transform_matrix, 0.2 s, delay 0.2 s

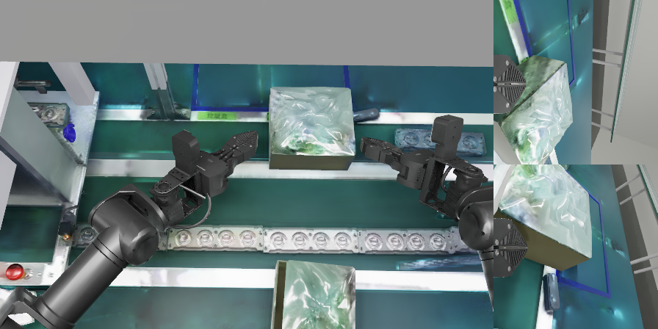R 605 -300 71, 65 53 -55, 39 -85 -35, 0. L 607 -46 91, 72 -62 -32, -57 -79 24, 0. Camera 144 -40 960, 42 1 -91, 1 -100 0
right matrix: 0.657 0.389 0.646 0.605 -0.014 -0.851 0.526 -0.300 0.754 -0.354 -0.553 0.071; gripper: 0.000
left matrix: 0.400 -0.568 0.719 0.607 -0.007 -0.787 -0.617 -0.046 0.917 0.242 -0.318 0.091; gripper: 0.000

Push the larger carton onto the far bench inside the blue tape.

right matrix: 0.668 0.287 0.686 0.545 -0.026 -0.913 0.408 -0.296 0.743 -0.290 -0.603 0.059; gripper: 0.015
left matrix: 0.408 -0.580 0.705 0.555 -0.014 -0.776 -0.631 -0.032 0.913 0.248 -0.325 0.111
